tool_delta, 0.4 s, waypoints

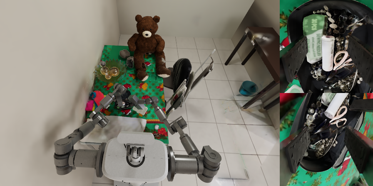R -92 1335 789, -59 72 36, -62 -70 37, 45. L -189 1351 780, 0 100 -1, -29 1 96, 53. Camera 1395, 1 82 57, 100 -2 0

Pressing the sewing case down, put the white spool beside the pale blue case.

R501498502501500500499 L499501502500500500490
